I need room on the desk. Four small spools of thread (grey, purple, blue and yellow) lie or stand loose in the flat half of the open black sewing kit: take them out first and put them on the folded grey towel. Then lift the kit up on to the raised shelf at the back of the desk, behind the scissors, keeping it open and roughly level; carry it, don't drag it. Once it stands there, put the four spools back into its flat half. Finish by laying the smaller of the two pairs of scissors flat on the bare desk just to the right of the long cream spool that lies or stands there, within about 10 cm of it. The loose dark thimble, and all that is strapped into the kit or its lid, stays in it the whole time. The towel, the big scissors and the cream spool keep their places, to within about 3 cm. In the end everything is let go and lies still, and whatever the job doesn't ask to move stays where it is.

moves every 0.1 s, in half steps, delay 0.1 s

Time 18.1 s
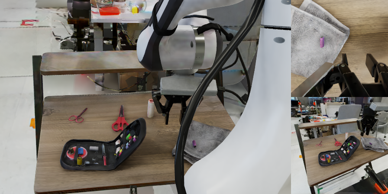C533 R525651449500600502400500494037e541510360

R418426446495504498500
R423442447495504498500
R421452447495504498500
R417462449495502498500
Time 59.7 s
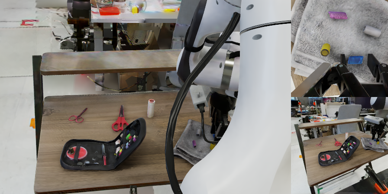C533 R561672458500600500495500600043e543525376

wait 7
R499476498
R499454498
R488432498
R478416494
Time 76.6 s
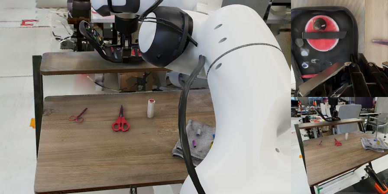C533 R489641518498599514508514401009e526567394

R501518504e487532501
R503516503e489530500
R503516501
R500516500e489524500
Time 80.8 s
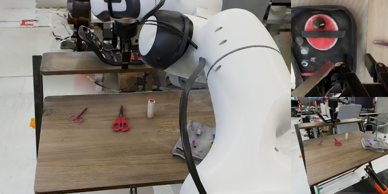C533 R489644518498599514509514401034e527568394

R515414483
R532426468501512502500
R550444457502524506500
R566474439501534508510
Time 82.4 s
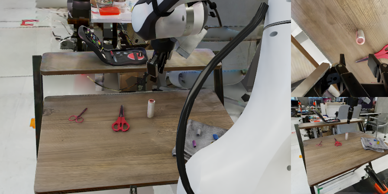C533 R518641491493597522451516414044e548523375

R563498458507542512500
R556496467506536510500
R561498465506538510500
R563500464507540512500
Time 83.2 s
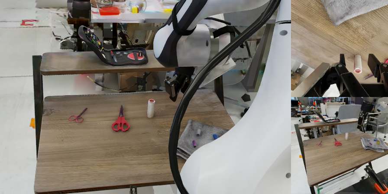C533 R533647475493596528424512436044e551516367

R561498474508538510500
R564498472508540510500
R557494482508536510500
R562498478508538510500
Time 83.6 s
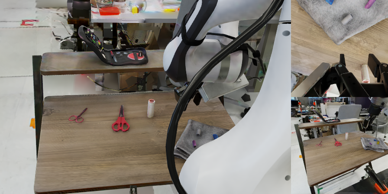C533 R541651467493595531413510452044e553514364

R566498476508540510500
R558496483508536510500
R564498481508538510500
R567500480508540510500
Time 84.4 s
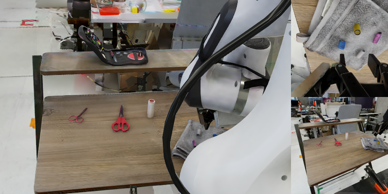C533 R558657452497593536401503485044e557512361

R531540531504518505500
R520534544505510502500
R510538558505506502500
R507538566505504502500
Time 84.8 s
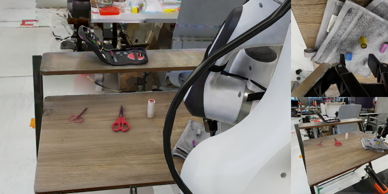C533 R561661448498593537400501493044e559514363

R507536572504504500500
R510532574
R508530570
R509526567
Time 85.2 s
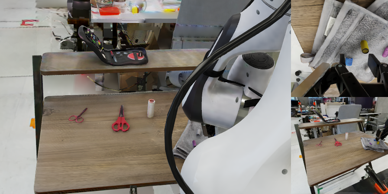C533 R561665450497593537400500494044e560517366

R510526563
R512524562
R512526562
R511524560
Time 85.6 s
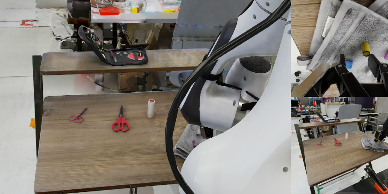C533 R560668451497593537400499494044e560519369

R513518559
R512512558
R513508555
R513506555
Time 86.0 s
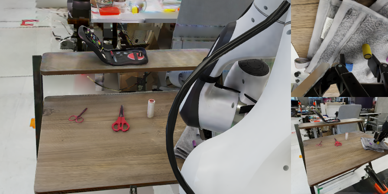C533 R560670452497593537400499494044e561521371

R514506552
R512504551
R510500546
R508494538
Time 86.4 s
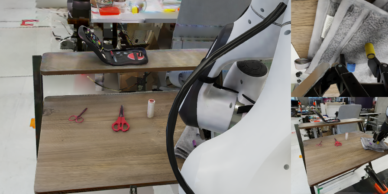C533 R561672455498593537400500496044e560523373

R508492525
R506494510
R504496500
R500498494
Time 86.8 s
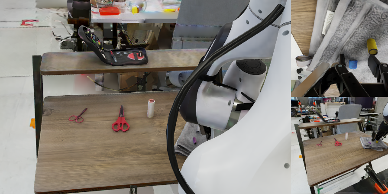C533 R562671460499592539400501495044e560524374

R499498492
R499498492
R499498492
R499498492
R500496494
R500496494
R500496494
R500496496
R500494496
R500494496
R499494496
R499496496
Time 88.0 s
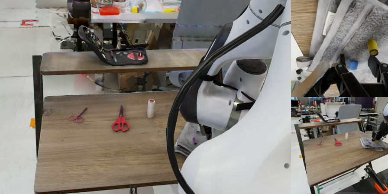C533 R562672459499592539400500495044e560524374

R497496499
hold
hold
hold
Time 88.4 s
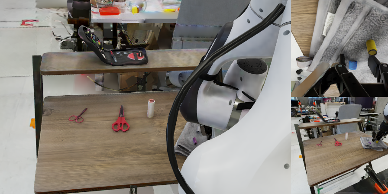C533 R562671458498592539400500495044e560524374

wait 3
R500492506
R501482513
R502484521
R501486525
R503494529
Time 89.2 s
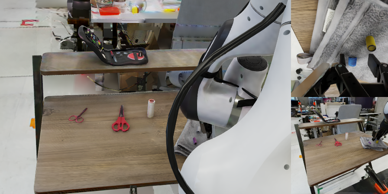C533 R562669459498592539400500495044e560523373

R502500532
R502504527
R501512523
R500520522
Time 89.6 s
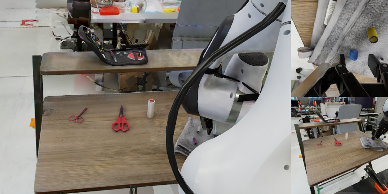C533 R562668462498592539400500495044e560522372

R498522518
R498522518
R498522518
R499520520
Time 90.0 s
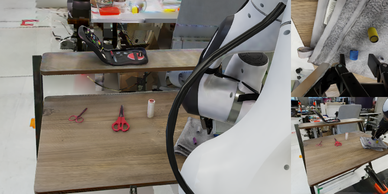C533 R562668462498592538400500495044e560523373

R499518520
R500516517
R503514512
R503508507
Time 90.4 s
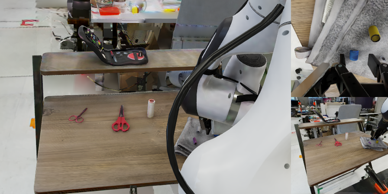C533 R562670464498592538400500495044e560524374

R503502503
R503496501
R502494499
R501494497
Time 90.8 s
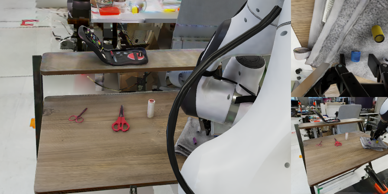C533 R562671464498592538400500495044e559526375

R501494497
R500494496
R500494496
R500494496
R500496496
R500496496
R500496494
R500498494
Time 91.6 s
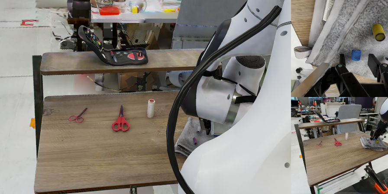C533 R562671465498592539400500495044e559526375

R498498494
R499496496
R499496498
hold
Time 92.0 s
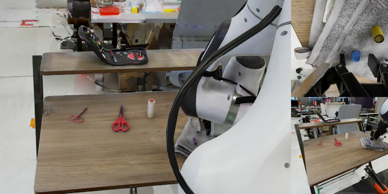C533 R562671464498592539400500495044e559525375

hold
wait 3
R500504500
R500506500
R500504500500500500460
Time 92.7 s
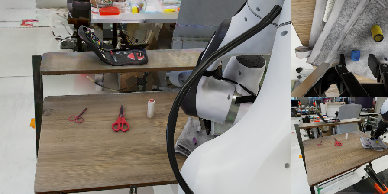C533 R562670464499592539400501495044e559525375

R500504500500500500460
R501504502500500500460
R499504503500500500469
R499504503500500500479
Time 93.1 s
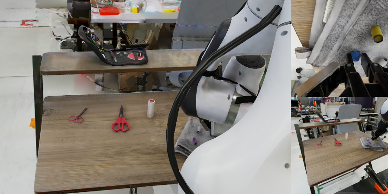C533 R562670464498592539400501495017e559525375

R499504503500500500486
R501504502500500500486
R499504503500500500487
R499504503
R499504503
R499504503
R499504503
R501480502
R501454504
R497430508
R492410507
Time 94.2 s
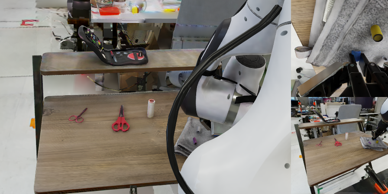C533 R562668465499592540400501495013e558523374

R477408511
R464412512496498501490
R450426520494498502490
R439438531494498502490
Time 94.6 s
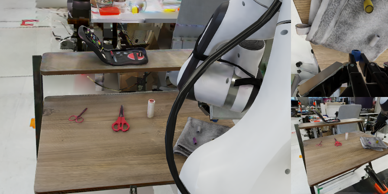C533 R559658469498591541400501493013e555519370

R434446541494500502490
R432452551
R433454554494500502490
R453464540
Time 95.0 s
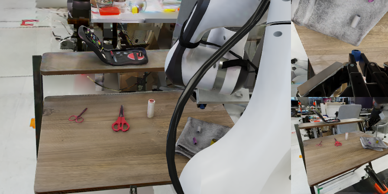C533 R547651476497591541400501491013e548517368

R456464541
R458466545496502500490
R448462553496500500490
R457470543
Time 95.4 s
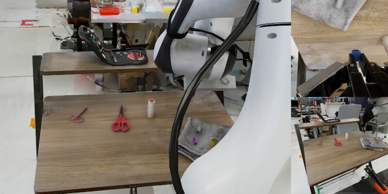C533 R540646482496591541401500490013e544517369

R454472546
R455476550495500498490
R448474559
R460482550
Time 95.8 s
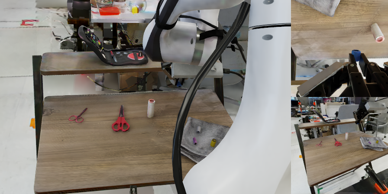C533 R531641488495591541401500488013e540517369

R459480553495500498490
R457480556
R452474562
R463480553495502498490
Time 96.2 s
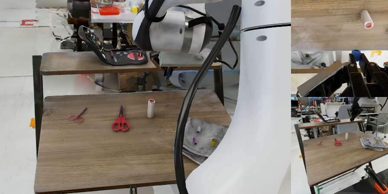C533 R523637495494591540401499486013e536519371

R460480557495500498490
R459482559
R454478568
R465484557496502495490
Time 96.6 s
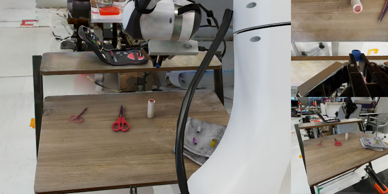C533 R514633502492591540401499484013e533522373

R463488564
R463490570496500495490
R459490581
R472494569
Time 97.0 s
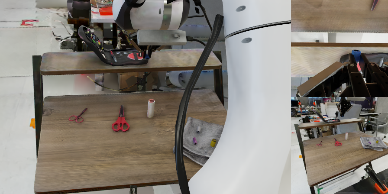C533 R506629509491592539402498482013e530527377

R472502576
R473508584498502494490
R471510591
R472516593
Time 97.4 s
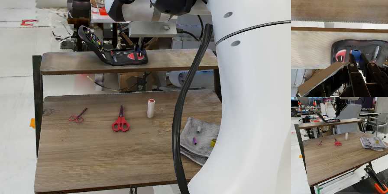C533 R499628518491592539402498480013e528535382

R476522591499502496490
R488522572
R496532560
R502536549499504496490
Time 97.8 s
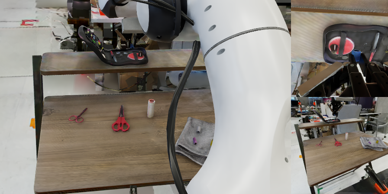C533 R494631528490592538402498479013e526549388

R505536541499506496490
R508530536499506496490
R512526525500506496490
R516522519500506496490
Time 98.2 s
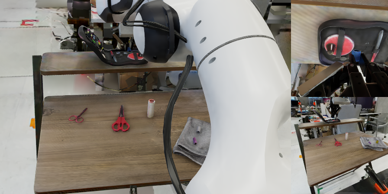C533 R492636532490592538402499478013e525559391

R520520512499506496490
R521518509499508496490
R522518506499508496490
R524518506499508496490
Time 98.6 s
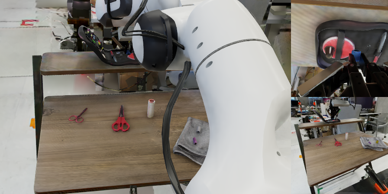C533 R491639533490592538403499478013e524563392

R522512506499506496490
R523508508501506497490
R523502508501506497490
R521500509501506497490
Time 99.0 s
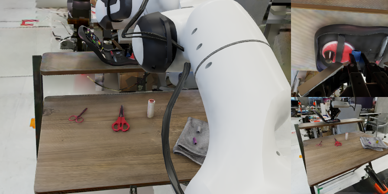C533 R491641532490592538402499478013e524564393

R521500509501506497490
R521500509501506497490
R519500510501506497490
R514500507
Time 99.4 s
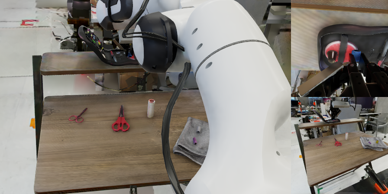C533 R493641533492592538402500479013e525564393

R506502504
hold
R497502499
R497500497
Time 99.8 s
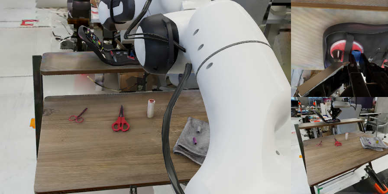C533 R494641534493592539402500481013e525565393

hold
hold
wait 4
R499500498498500501514
R499498498498500501509
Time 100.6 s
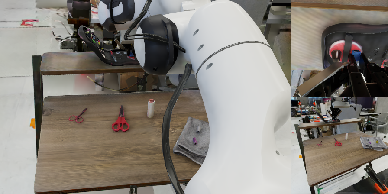C533 R494641534493592539402500481013e525565393

R499498498500500500509
hold
hold
hold
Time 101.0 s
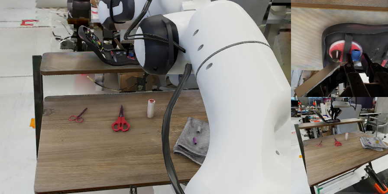C533 R494641533493592538402500481022e525565393

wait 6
R501480491
R504460483
R512442470
R519432456
